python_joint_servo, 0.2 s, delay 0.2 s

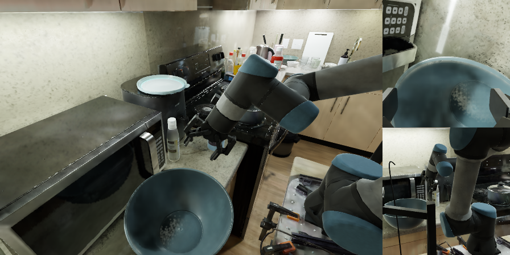R joints -183 -110 136 -141 -78 70, 409 168 172, 42 20 -88, -84 -29 -46, 84. Camera 197 555 533, 45 -72 -53, -85 -53 0
arm.servo_j([-3.188, -1.919, 2.373, -2.464, -1.356, 1.222])
arm.gripper.move(0.084)

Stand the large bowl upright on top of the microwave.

arm.servo_j([-2.910, -2.053, 2.509, -2.278, -1.489, 1.268])
